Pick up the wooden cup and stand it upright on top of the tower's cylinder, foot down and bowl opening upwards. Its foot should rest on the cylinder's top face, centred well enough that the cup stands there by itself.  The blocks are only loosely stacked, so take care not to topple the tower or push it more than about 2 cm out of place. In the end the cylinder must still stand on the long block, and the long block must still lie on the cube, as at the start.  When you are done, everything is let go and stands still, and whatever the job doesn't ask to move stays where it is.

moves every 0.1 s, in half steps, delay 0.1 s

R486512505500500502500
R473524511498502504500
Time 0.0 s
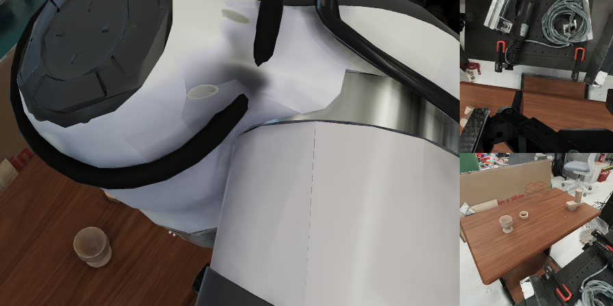C562 R509624296527596511459522412088e605536263

R451544519498504508500
R436558527497506510500
R432564530497506510500
R428568534496506508500
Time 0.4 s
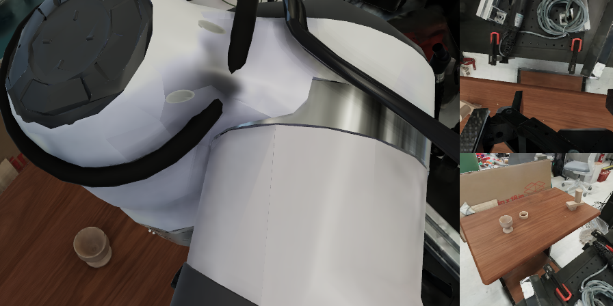C562 R502630298523597510457519412088e600535265

R426568536496508508500
R422566538497508510500
R438546531500506508500
R436544532500506508500
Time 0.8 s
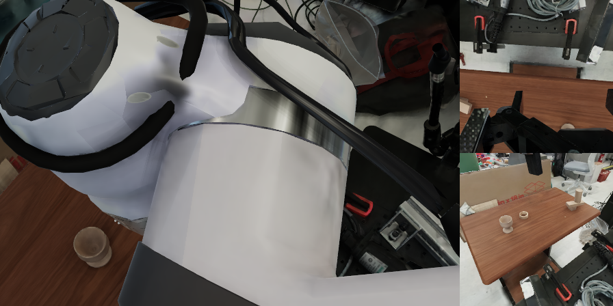C562 R492642301519598506454515412088e590534271

R432546534500506508500
R424552538499506510500
R438542533500506508500
R436548534500506508500
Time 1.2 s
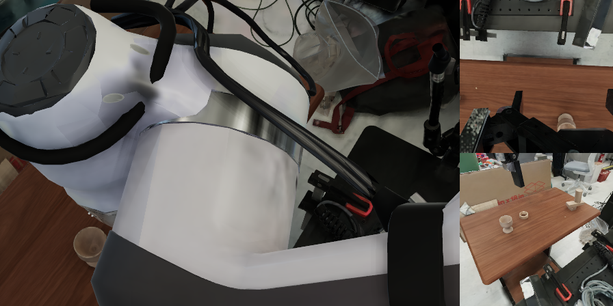C562 R484649304515599505452511413088e581534275

R432550536500506508500
R424556538499506510500
R438546533500506506500
R436550534500506506500
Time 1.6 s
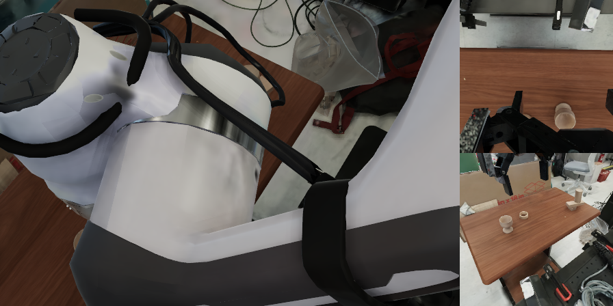C562 R477655307511599503450509414088e574536280

R430554536500506508500
R422560538499506510500
R438548533500506508500
R436552532498506508500
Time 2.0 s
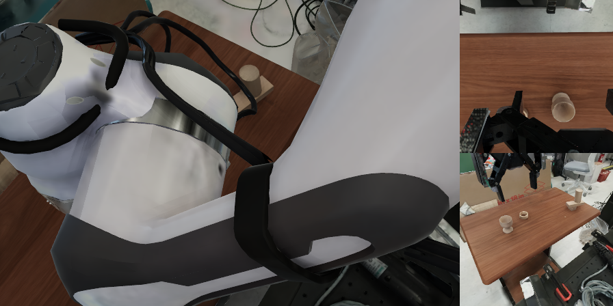C562 R468664311507600502448505415088e565539286

R434556534497506510500
R426562538499506510500
R440550533500504508500
R442552531500504506500
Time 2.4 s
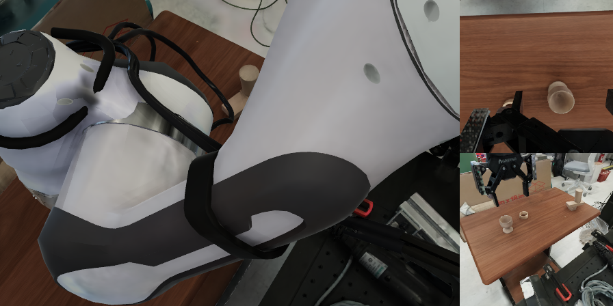C562 R461671314504600500446502416088e558542290

R446548529500504506500
R448546529502504506500
R452542527502504504500
R459538526
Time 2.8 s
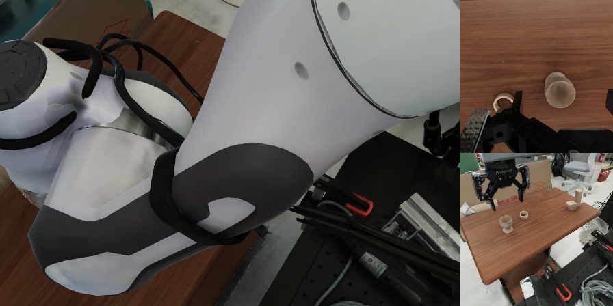C562 R455678316501600499445500416088e552547294

R465526520
R471522518
R475518517
R479518515
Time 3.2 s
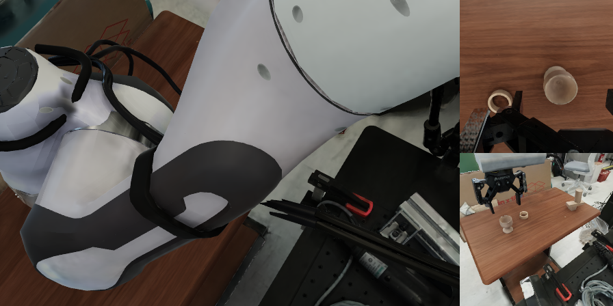C562 R452681317501600498445499417088e548550297

R479518515
R481520515
R479520515
R483516513
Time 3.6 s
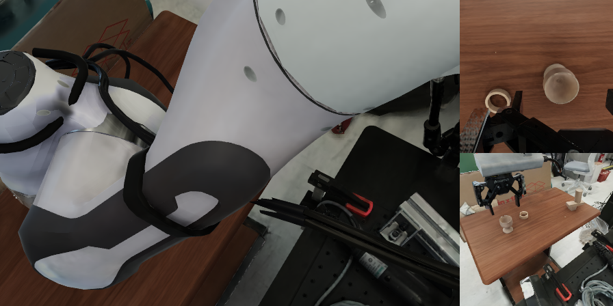C562 R451684318501600498445499417087e546551298

R485510511
R487506511
R487502511
R487500511
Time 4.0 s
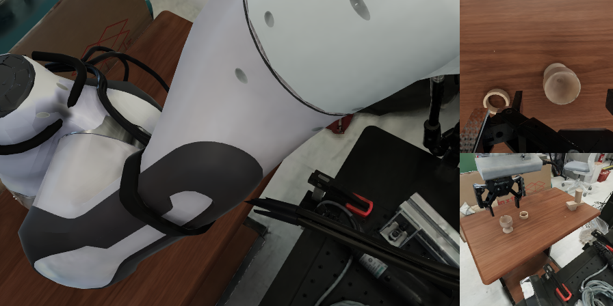C562 R450685318501600499445500417087e545552298

R490500507
R494502504
hold
hold
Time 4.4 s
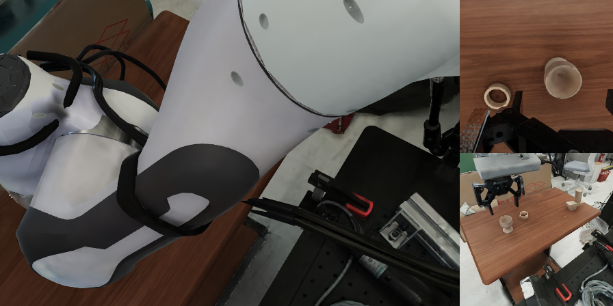C562 R449685319501600500444500417087e544553298

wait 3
R500516494
R499532490
R499548490
R499554490
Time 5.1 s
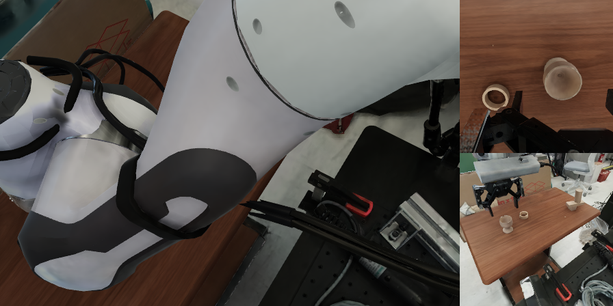C562 R449689318501600500444500417087e542554299

R500550494
R500540498
R498530500
R498516500
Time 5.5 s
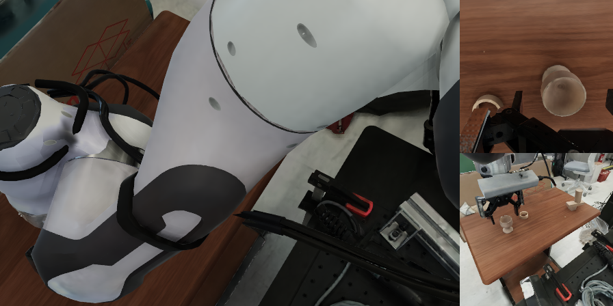C562 R449696318501600500444500417087e540557300

R498514500
R498514500
R498516500
R498520500
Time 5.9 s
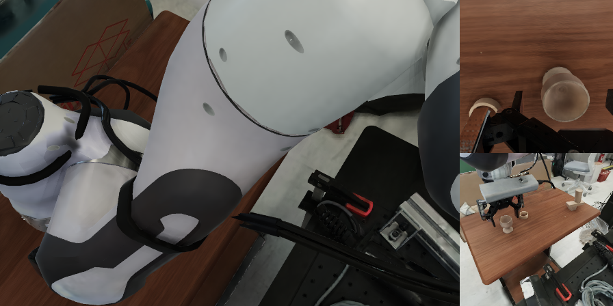C562 R449697318501600500444500417087e539558300

R498516500
R498512500
R498506500
hold
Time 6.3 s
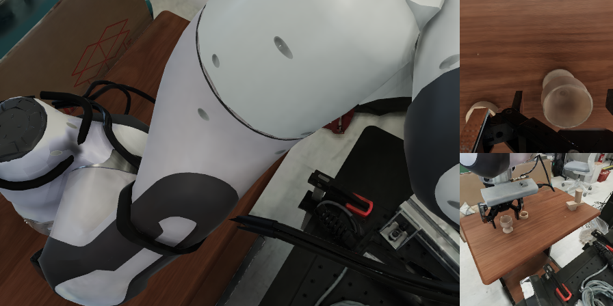C562 R449699318501600500444500417087e538559301

hold
hold
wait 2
R502500500500500502460
R502500500500500502460
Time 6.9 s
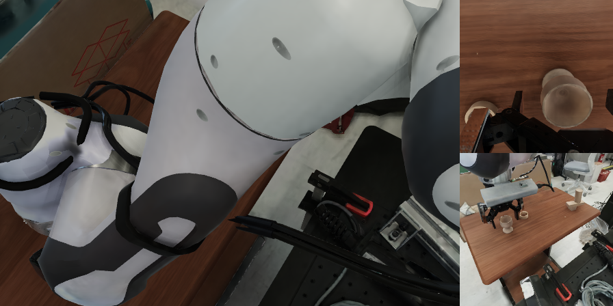C562 R448699318500600500444500417080e537559301

R502500500500500500460
R504500498500500500460
R504500498500500500460
R504500498500500500460
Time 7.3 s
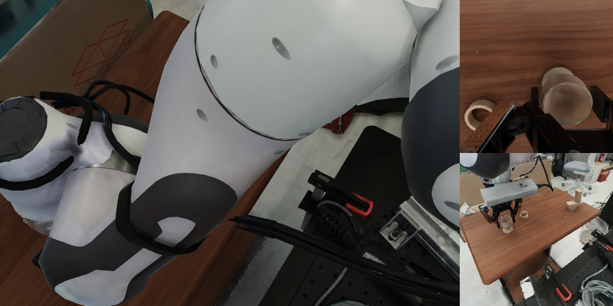C562 R448699318500600500444500417048e537559301

R504500498500500500460
R504500498500500500460
R504500498500500500460
R504500498
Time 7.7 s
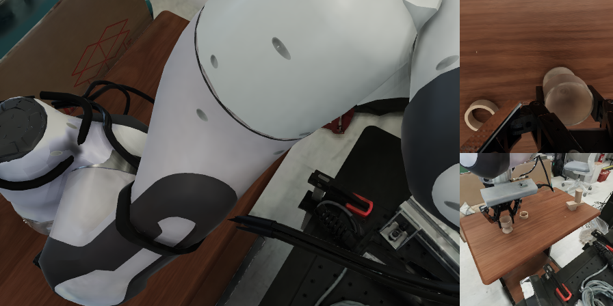C562 R448699318500600500444500417048e538559301

R504500498
R504500498
R504500498
R508484502
R512466507
R530440530
R547414553
R572400576
R591394589
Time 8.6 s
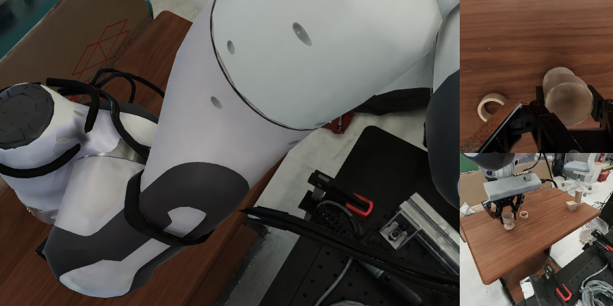C562 R451693324498600502443501418048e543555301

R594406581494498496490
R590420569494496496490
R581434557494496496490
R575444550494496496490
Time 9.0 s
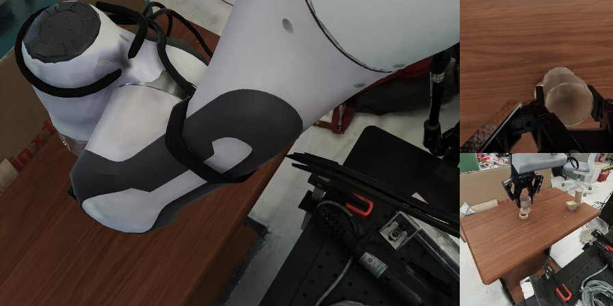C562 R463682338499600503443502418048e552548301

R573448552494496496490
R573450556494496498490
R573452560494496498490
R573452560494496498490
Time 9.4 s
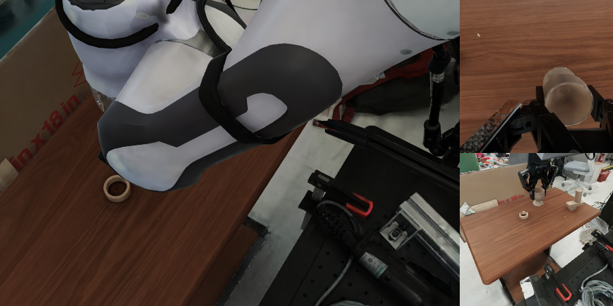C562 R472677348499600503443502418048e559545300

R573454560492496498490
R571456560492496498490
R571458560492496498490
R569462560494496500490
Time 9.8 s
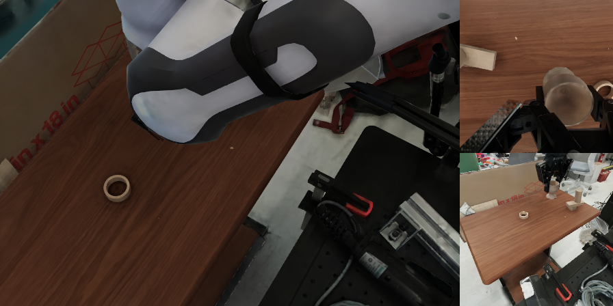C562 R482673359500600503443502418048e563543301

R569466560494496500490
R569468560494496500490
R569470560492496500490
R548474539492496500490
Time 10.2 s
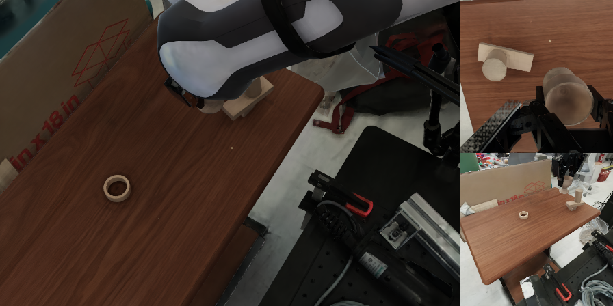C562 R494671371500600503443503418048e567542302

R542478534492496500490
R534482530492496500490
R532482530492496500490
R530482530492496502490
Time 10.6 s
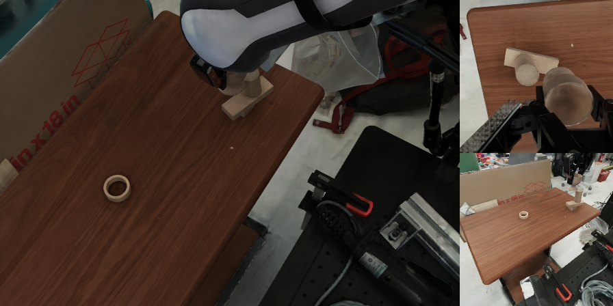C562 R500671377501600503443503418048e569542303

R525482527492496502490
R515482519494496502490
R509484517494496502490
R505484514494496502490
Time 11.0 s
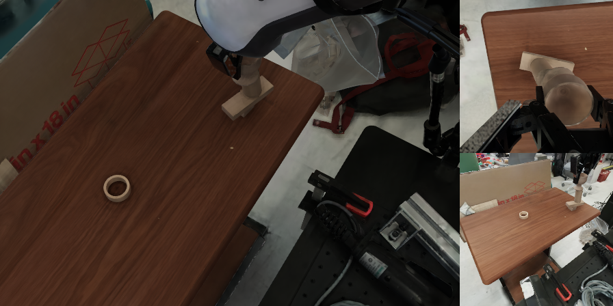C562 R503671380501600503443503418048e570542303

R505486514494496502490
R507486516494496502490
R507488518494496502490
R505488518494496502490
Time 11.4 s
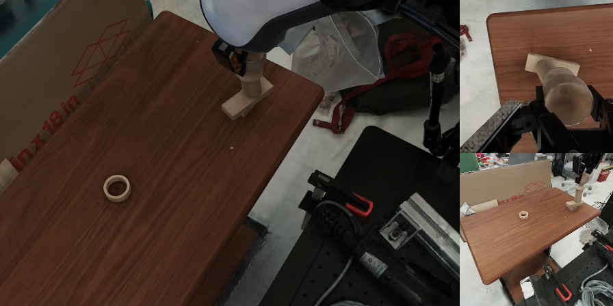C562 R505671381501600503443503418048e570542304

R501488514494496502490
R495488512494496502490
R492488508494496502490
R492488508494496502490
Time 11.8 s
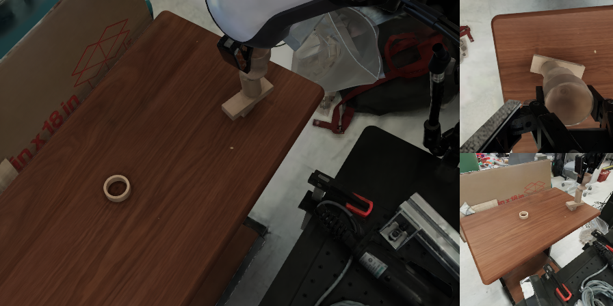C562 R506671382501600503443503418048e570542304

R492488508494496502490
R492488508494496502490
R494490506494496502490
R494494504494498500490
R494500502
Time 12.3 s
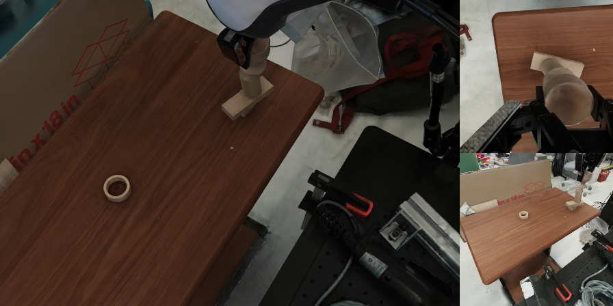C562 R506669383500600501444501417048e570542304

R494504498
R496506498
R498504498
hold
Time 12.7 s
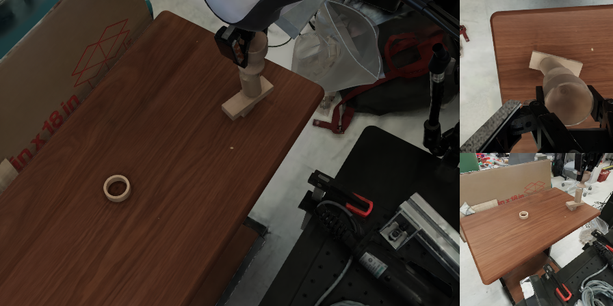C562 R505670383501600499445500417048e570542305

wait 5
R500504496
R498508496
R498512496
R498518496
R500520496
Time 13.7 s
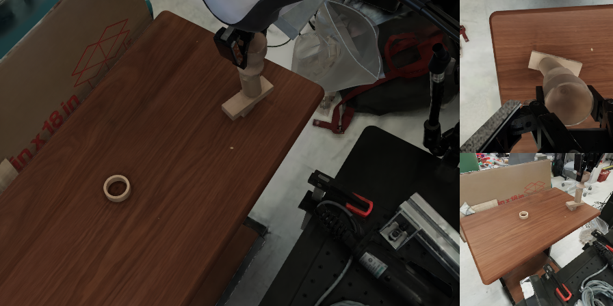C562 R505670383501600499445500417048e569543306

R500520498
R498518500
R498514500
R498512502
